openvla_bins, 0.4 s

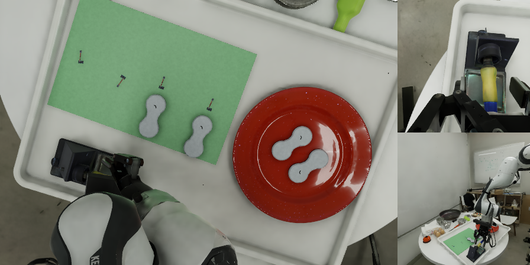R -160 83 821, -54 -24 81, 21 -97 -15, 62. Camera 855, -3 15 -99

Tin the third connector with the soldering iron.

128 128 128 128 128 128 181
